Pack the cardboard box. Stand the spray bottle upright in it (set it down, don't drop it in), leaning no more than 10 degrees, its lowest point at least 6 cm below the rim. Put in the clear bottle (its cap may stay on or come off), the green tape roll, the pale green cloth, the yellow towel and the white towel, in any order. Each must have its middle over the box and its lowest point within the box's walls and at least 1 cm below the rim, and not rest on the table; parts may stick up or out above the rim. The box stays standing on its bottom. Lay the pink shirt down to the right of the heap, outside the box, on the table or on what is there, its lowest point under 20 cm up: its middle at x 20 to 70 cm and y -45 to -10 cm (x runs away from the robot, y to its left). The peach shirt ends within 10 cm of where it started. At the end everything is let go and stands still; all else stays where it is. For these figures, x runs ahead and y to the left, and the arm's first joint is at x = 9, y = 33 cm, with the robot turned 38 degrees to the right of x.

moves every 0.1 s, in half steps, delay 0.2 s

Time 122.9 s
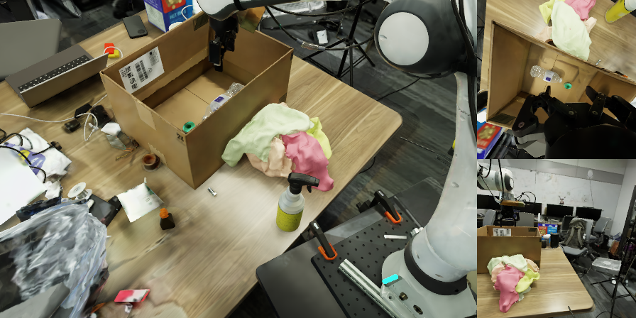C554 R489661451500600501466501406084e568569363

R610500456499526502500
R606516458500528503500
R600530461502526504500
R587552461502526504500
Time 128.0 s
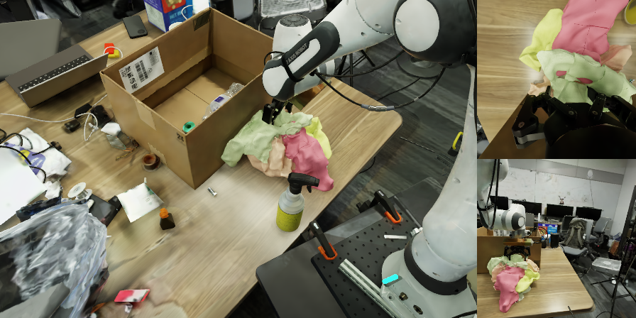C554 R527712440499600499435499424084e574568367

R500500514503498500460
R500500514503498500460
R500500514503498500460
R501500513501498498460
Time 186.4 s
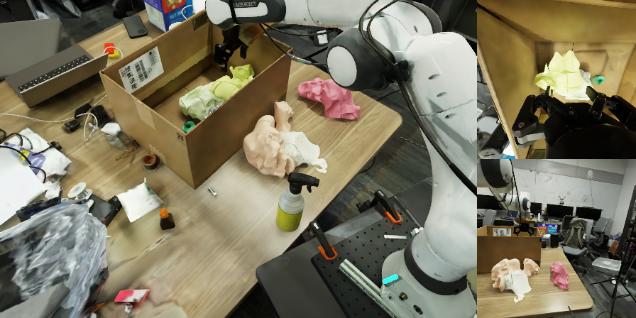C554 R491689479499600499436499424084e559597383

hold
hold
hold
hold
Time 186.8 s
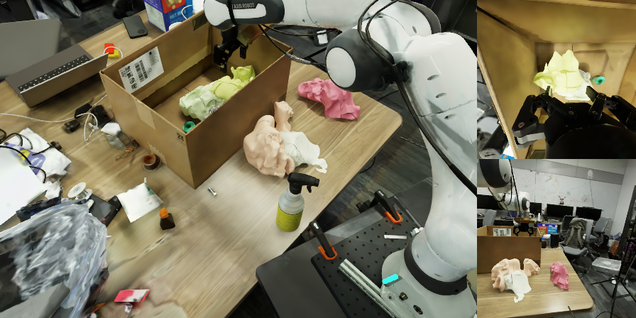C554 R491689479500600500435500424084e558597383

hold
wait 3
R501464498502498501500
R501428498503498502500
R517400487
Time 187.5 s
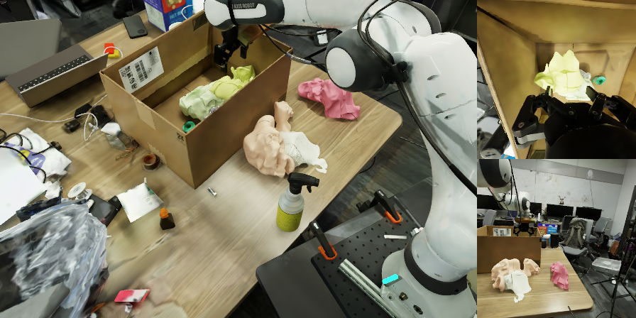C554 R491689479500600500435500424084e558597382

R534384473
R566388449500494500500
R594404427498492499500
R607426416496492499500
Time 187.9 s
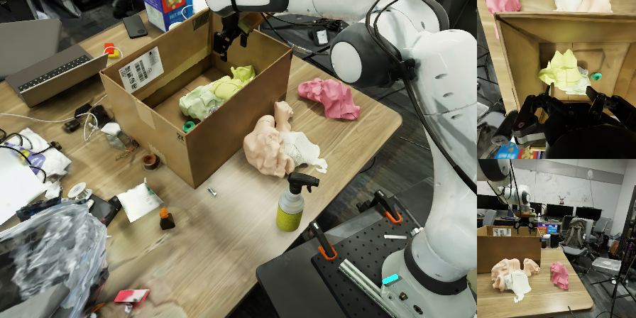C554 R491676480499600502435501424084e560592380

R607440412496492499500
R600452414496490499500
R596464414497490500500
R593474414499490502500
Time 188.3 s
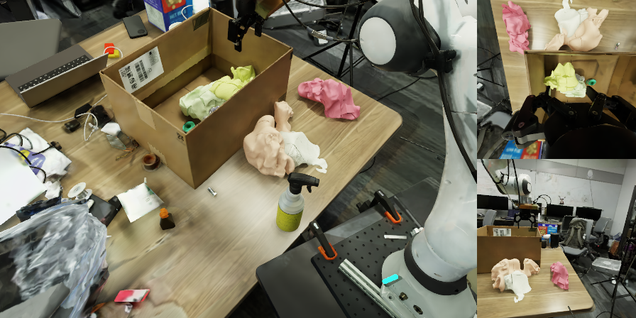C554 R503664473501600501436501423084e567578373

R591480418500490503500
R586508421502490504500
R580534427502490504500
R574554430502490504500
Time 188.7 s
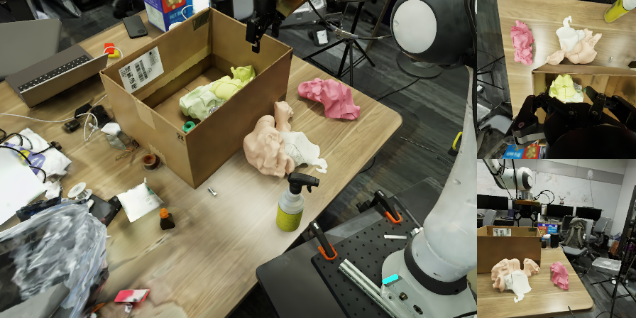C554 R515659465502600499438500421084e574567365

R570568432502490504500
R568572436504490505500
R564568438504490505500
R564566438504490505500
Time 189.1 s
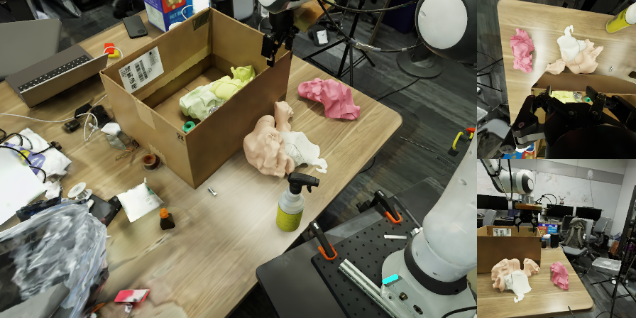C554 R525667458502600498441500420084e579562360

R564564438504492505500
R563562439504492505500
R565562441504492505500
R562562441504490505500
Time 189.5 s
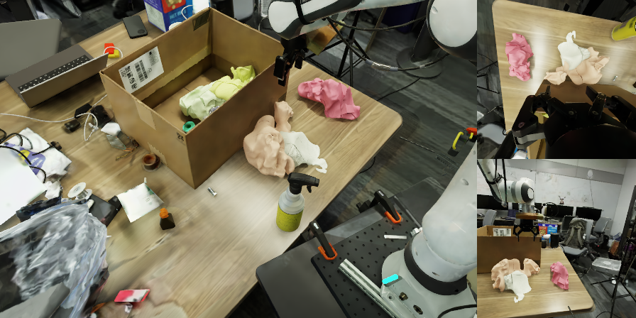C554 R533679452502600498443500418084e582561358

R560556444504492505500
R545540454504492505500
R537530458504494505500
R531522463505494506500
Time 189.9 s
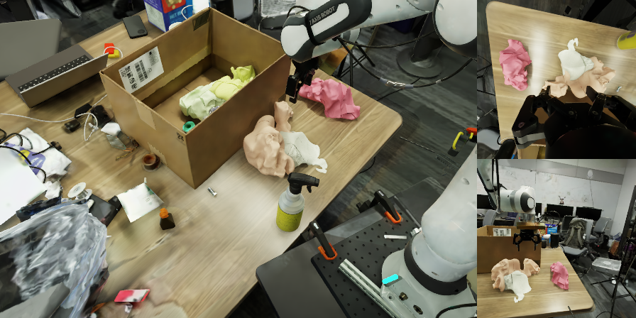C554 R542691446502600498445499417084e584560357

R530520465505494506500
R528516468504494505500
R525512469504494505500
R517504476504496505500
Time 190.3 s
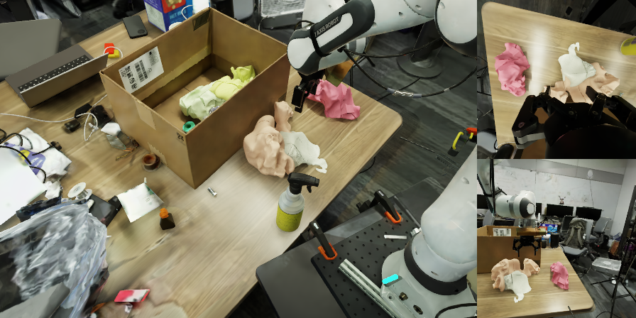C554 R546695443502600498446499416084e584560357

R516502477504496505500
R516502477504496505500
R518504478504496505500
R519506477504496505500
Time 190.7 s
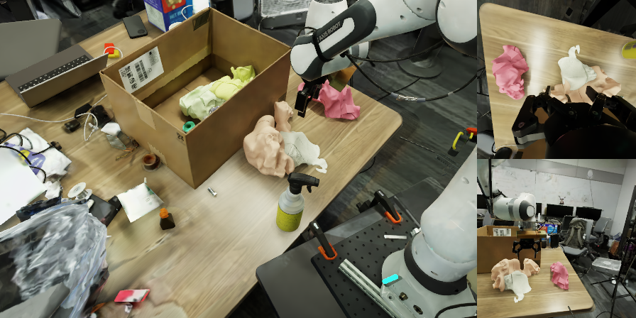C554 R547697441502600498447499415084e584560357

R518504478504496505500
R514500480504496505500
R510498483504496505500
R506494485504498505500
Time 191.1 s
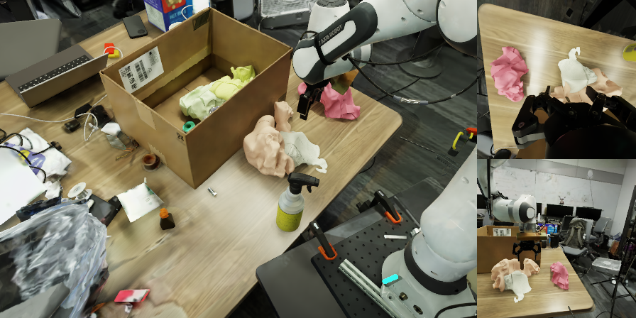C554 R549699440502600498447499415084e585560358

R506494485504498505500
R505494486504498505500
R505494486504498505500
R506492485504498505500
R504492488
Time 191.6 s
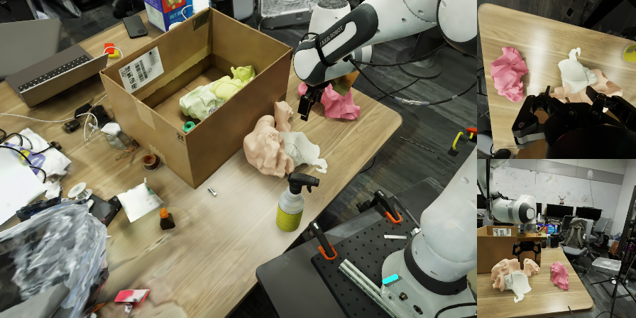C554 R549699440502600498448500415084e585559357

R500492490
R496496495
R496500499
R496502502
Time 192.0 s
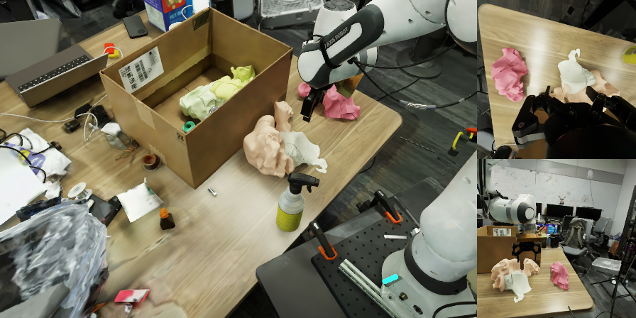C554 R551698438500600500448500414084e586558355

R498504503
R499504504
R499504504
R499504504
R498504503
R498504503
R498504503
R498504503
R498504503
R498502503
R499500504
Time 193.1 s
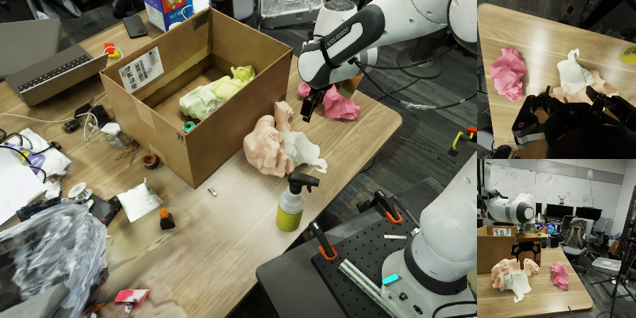C554 R550698438499600500448500414084e586558355

R499498504
R499498504
hold
hold
hold
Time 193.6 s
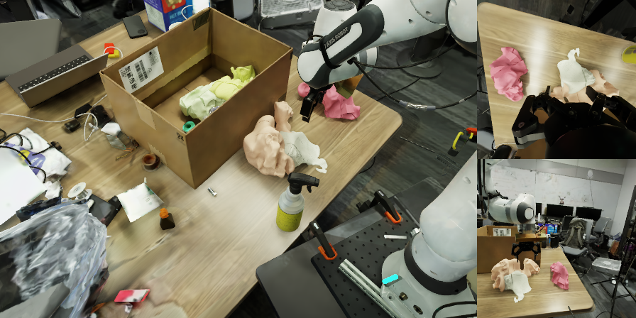C554 R550698438499600500448500414084e586558355

hold
R496530492
R492558487
R488580482
R488596482
R491602481
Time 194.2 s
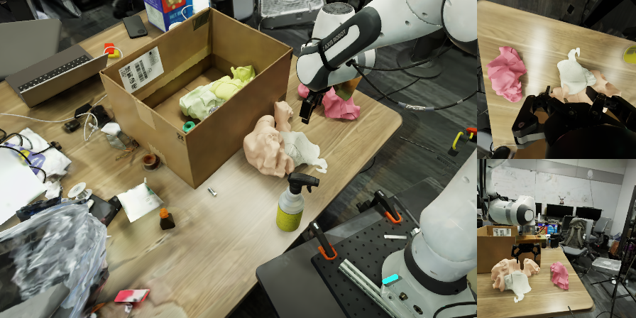C554 R549703438500600500449499414084e585560359

R492600484
R494596488
R495594494
R494578498
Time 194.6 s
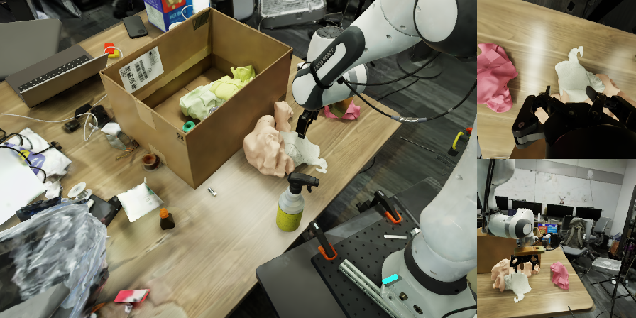C554 R549719436500600499449499414084e580566367

R493566503
R492544504
R492528504
R494514501501502498460
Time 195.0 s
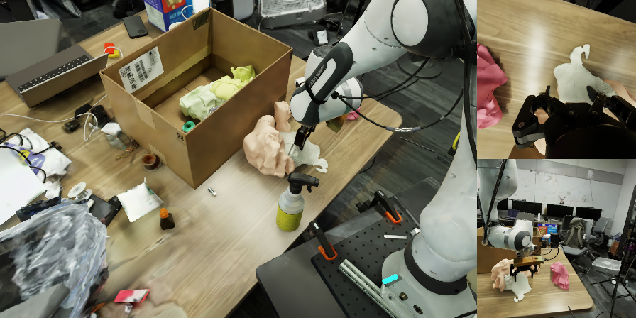C554 R549729435500600499449499414084e578572372

R497508498501502498460
R498506496501502498460
R499506494501502498460
R500506493501502498460
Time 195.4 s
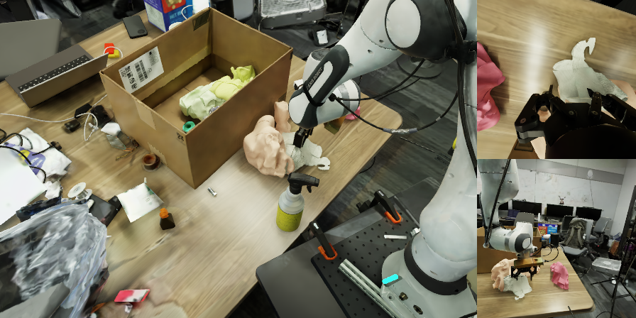C554 R548730436500600500449499414067e577574374

R500508493501502498460
R501508491500502500460
R502504494501502498466
R503500495500500500475
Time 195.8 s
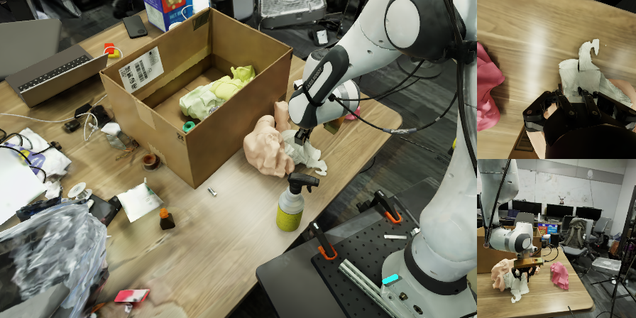C554 R548731436499600500449500414026e576574374

R503502492498500499479
R503500492498500499479
R502500494498500499479
R503500495
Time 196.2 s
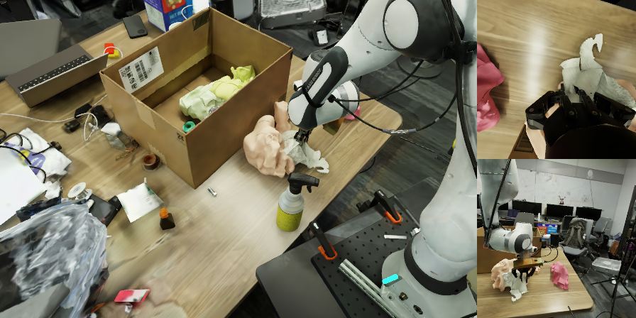C554 R548731436499600500448500415022e576574375

R503500495
R503500495
R503500495
R502464497
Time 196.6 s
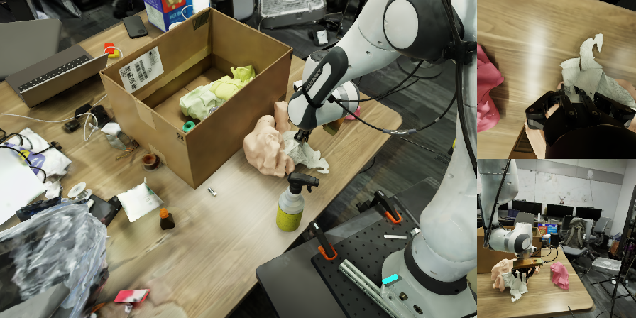C554 R548731436500600500448500415022e576574374

R502426497
R503380500
R502340504
R501312508
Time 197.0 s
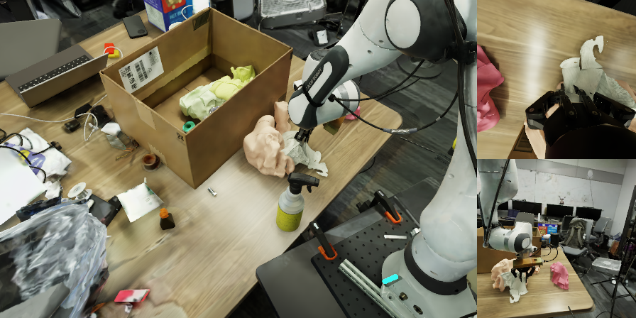C554 R548728435500600498448499415021e578571371

R501350506504500501481
R502350504504500501481
R502352504502500501481
R501340508
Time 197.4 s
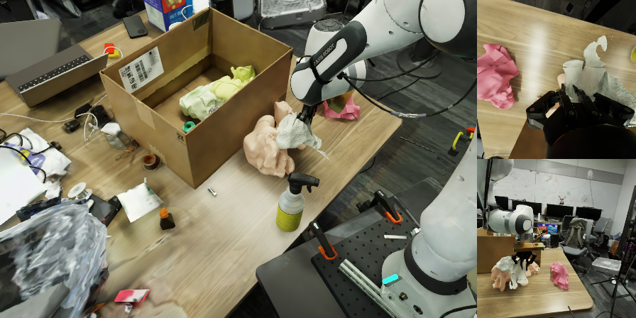C554 R547707436500600499448499415019e583562360

R501324516
R500360517
R498358520
R498372520
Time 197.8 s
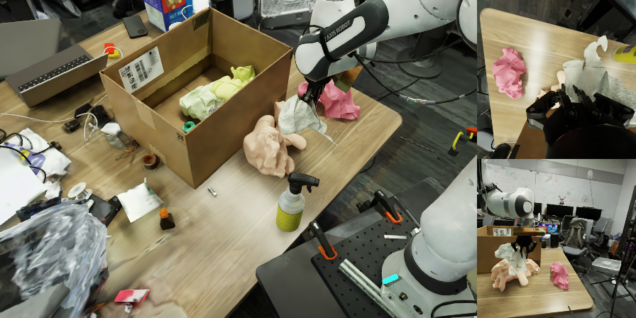C554 R548690436501600498448499415019e588556350

R497372522
R497402522
R497432518
R498458513
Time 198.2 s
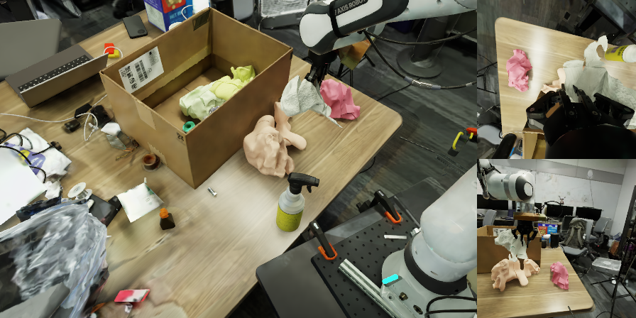C554 R548672438500600498447499415019e592553343

R498472513
R498474513
R497474515
R498476513
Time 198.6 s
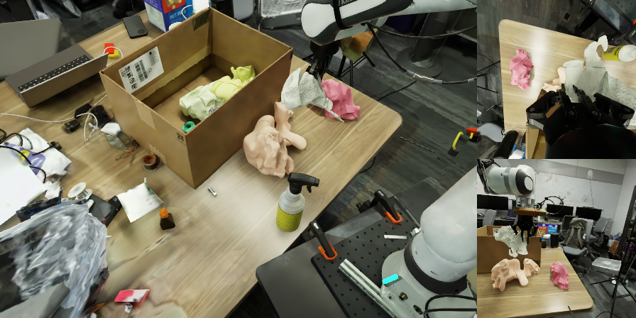C554 R548670438500600499447499415019e593552341

R499482509
R499490504
R502496501
hold
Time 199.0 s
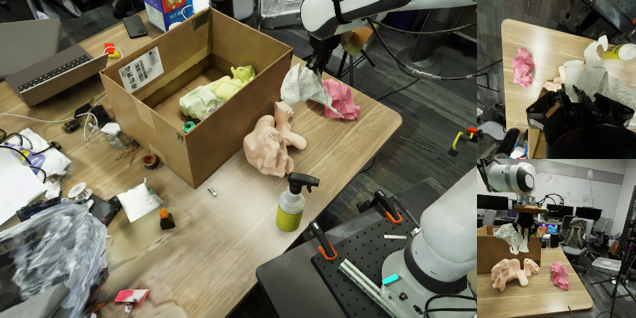C554 R547667440500600499447499415019e593552341

hold
hold
hold
hold
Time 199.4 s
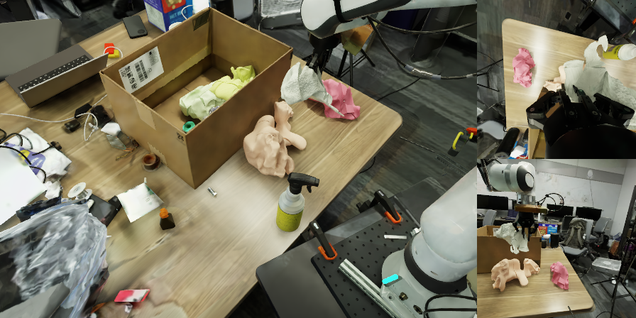C554 R547667440500600499448499415019e593552341

hold
R485470511
R469438522502504501490
R454414533
R442404537502508501490
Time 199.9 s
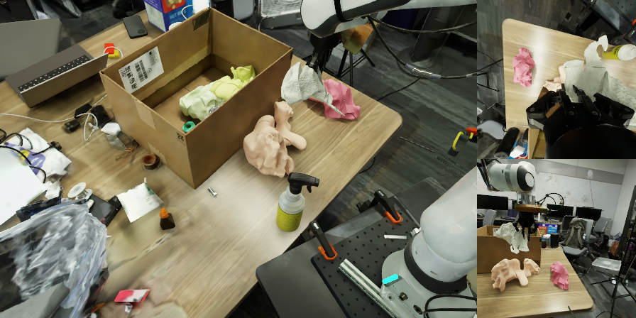C554 R547666440500600499448499414019e593552341

R425402547500510500490
R412404555498512499490
R406424563500512500490
R405446567502510501490
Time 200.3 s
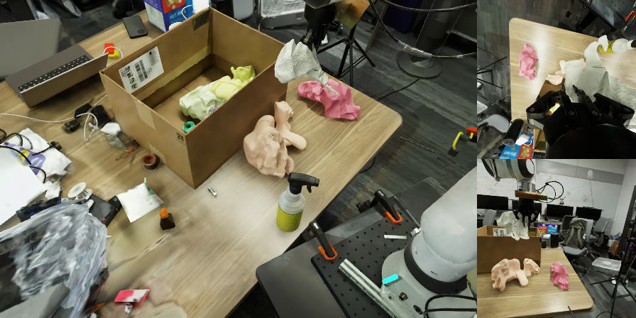C554 R541651445500600501447500415019e592552341

R408464567502510504490
R408478570504510505490
R406482570505510506490
R404486569507510507490
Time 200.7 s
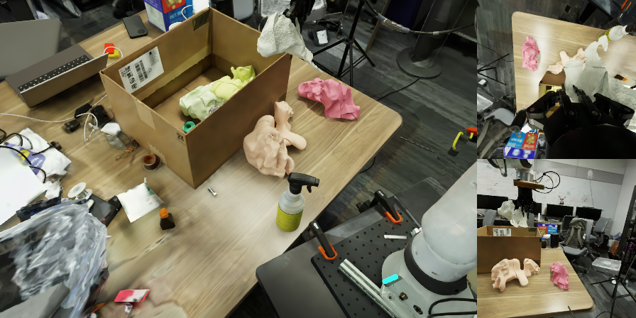C554 R529639454498600504444502417018e588555347

R400492568507510507490
R398498570507510507490
R397502572507510510490
R398512574509510509490
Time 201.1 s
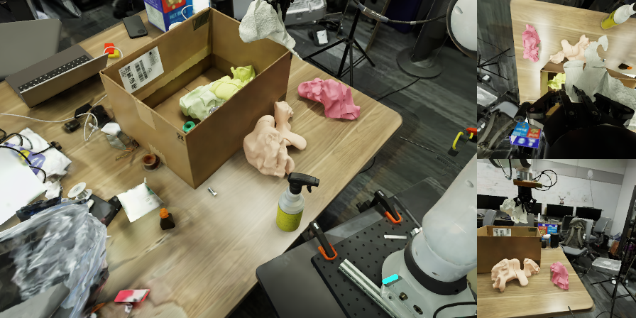C554 R518635462495600508442504419018e583558354

R397520576510510510490
R395526578512510511490
R397540576513510512490
R400550574515510513490
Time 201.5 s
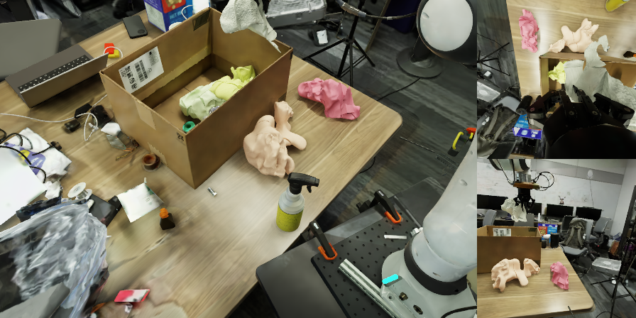C554 R506635470491599513439505421018e577564361

R404558572515510513490
R416572563509508509490
R424584554502508504490
R431590549498506499490
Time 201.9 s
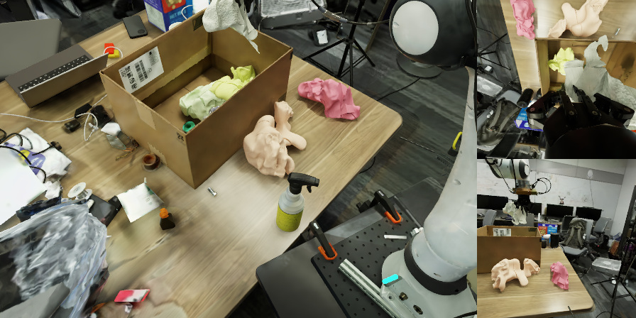C554 R496641478487597518437506423018e572569366

R441598541497506498490
R451604534495504497490
R461606526495504497490
R469606520495504497490
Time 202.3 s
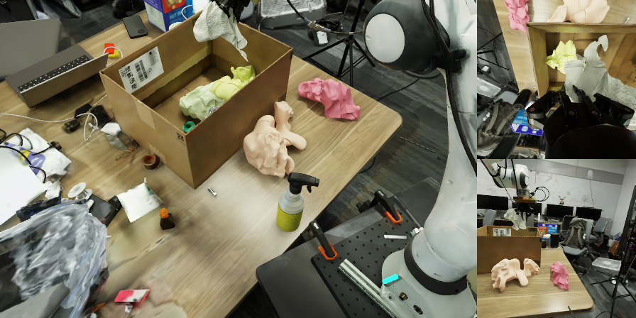C554 R489654483488598517436505423018e566579373

R474608516495504497490
R476606513495504497490
R476608513497504498490
R476604513497504498490
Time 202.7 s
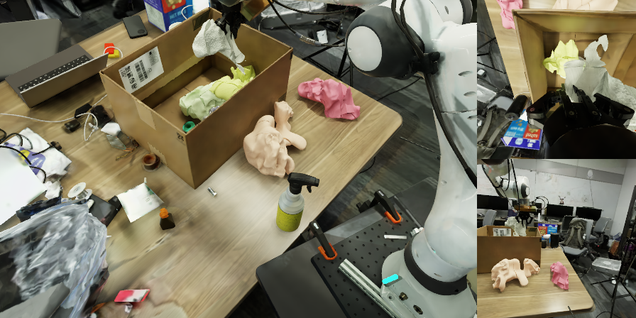C554 R488669484491599512437504423018e563586378

R476596513
R478582514500504500490
R479570512
R479558512502506501490
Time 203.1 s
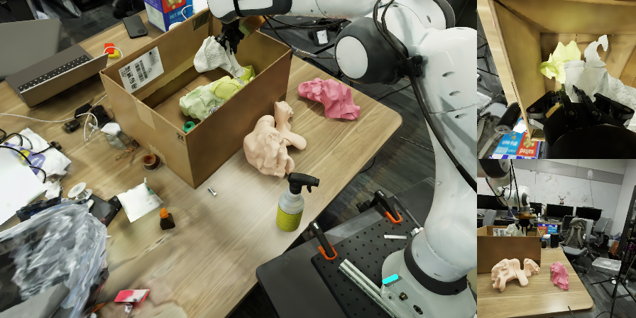C554 R488682484493599509437503422018e560592381

R480550510
R480542510502504501490
R480540510
R480534510
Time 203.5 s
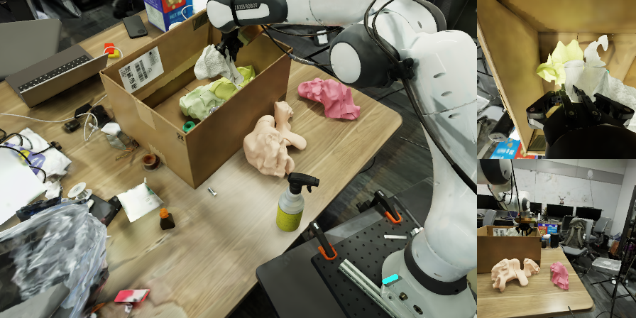C554 R488687484494599508437502423018e559596382

R483534510
R483536510502504501490
R484538508
R484534508
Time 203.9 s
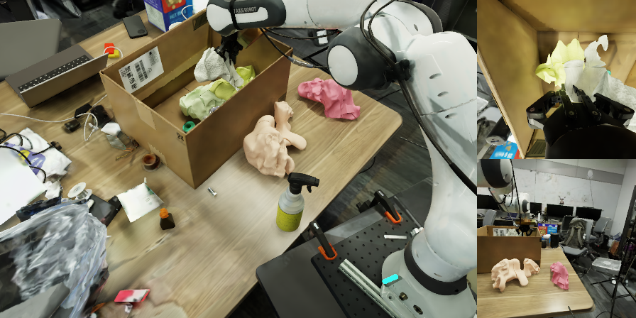C554 R488690484494600508437502423018e559598383

R484528508502504501540
R483522510502504501540
R484518508503504502540
R485518507502504501540
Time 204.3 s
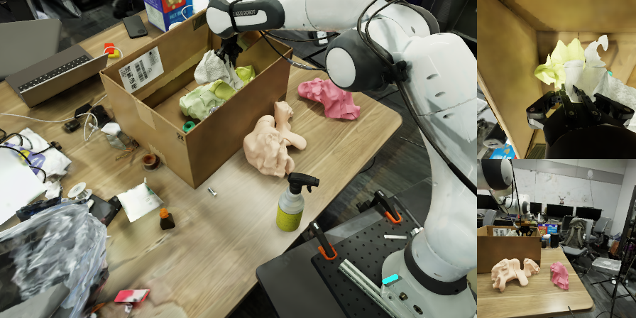C554 R488692484494600507437502423028e559599384

R487520505502504501540
R487518505502504501539
R488514503502504501530
R490508503502502501521
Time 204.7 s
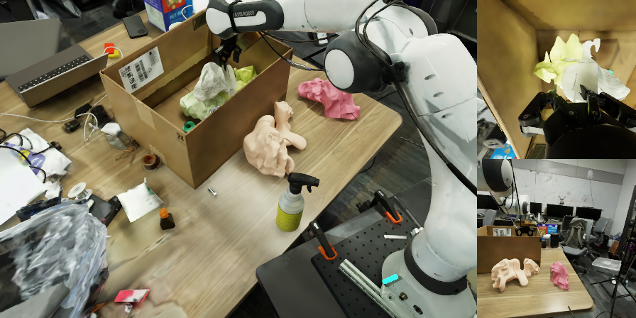C554 R487693485494600507436502423064e558600384

R496502502502500501512
hold
R503496500
R503496500
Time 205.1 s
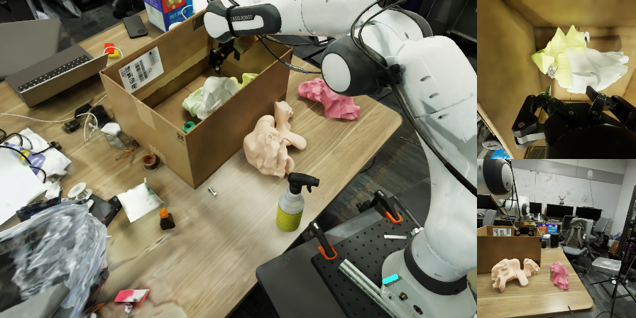C554 R485695485494599508435502424084e557602384

R504498498
R504498498
R504498498
R504498498
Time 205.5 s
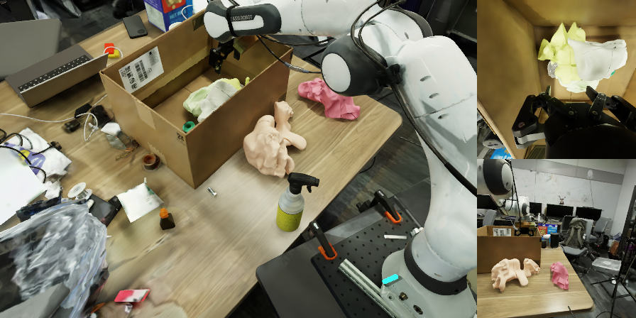C554 R485695486494599509435502424084e557602384

R504498498
R504498498
R504498498
R504498498
R502498497
R502498497
R502498497
R502500497
R502500497
R502500497
R502500497
R502500497
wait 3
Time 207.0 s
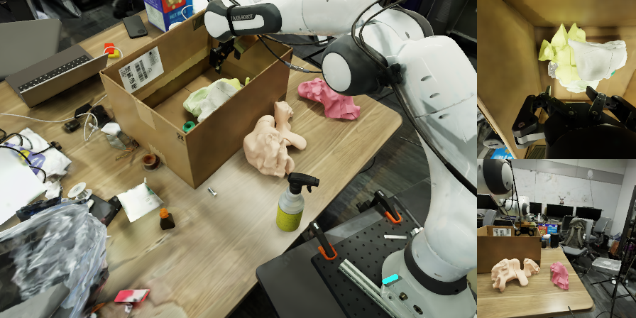C554 R486694485494599508435502424084e558602384

hold
hold
R498466499
R500430497502502501500
R504396483502500501500
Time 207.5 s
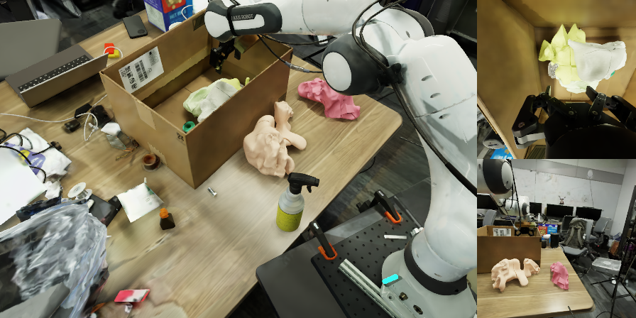C554 R486694485494599508436502424084e558601384

R513378465
R526384430495498497493
R537400401490494493493
R540428386487494491488
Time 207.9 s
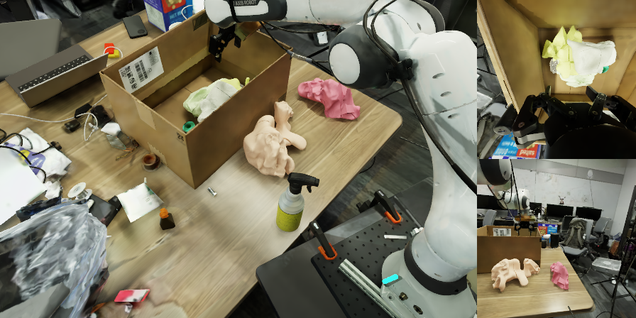C554 R486680485492599511436503424083e560594381

R542448383487494491494
R541464391490494490495
R541474394490494490495
R540476396491494491495
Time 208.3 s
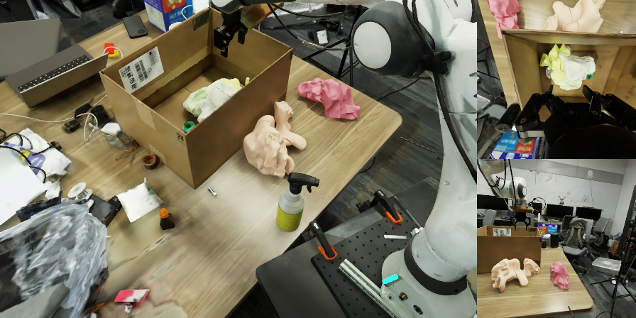C554 R491667470496600505438501422071e565578372

R539478400491494491495
R539478400493494495500
R539480400497492498500
R538482402498494499500
